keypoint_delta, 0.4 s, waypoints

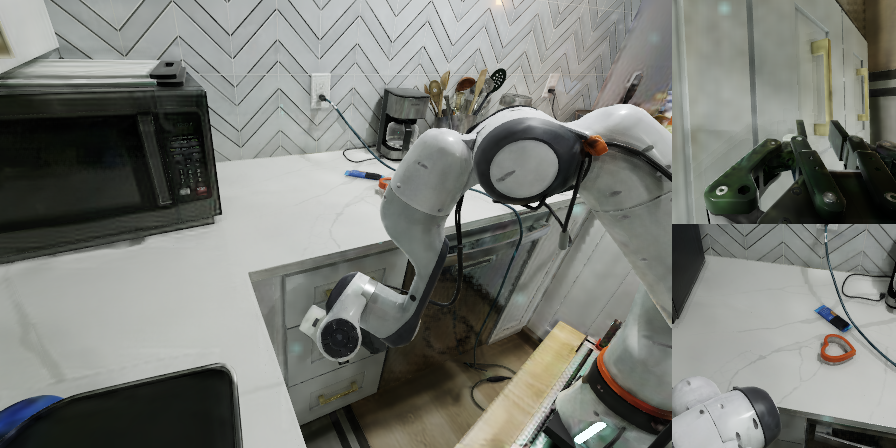R 52 749 600, 5 77 63, 28 60 -75, 28. Camera 477, 3 54 84, 100 -6 0

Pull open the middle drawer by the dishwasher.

R504581524514499503523500496
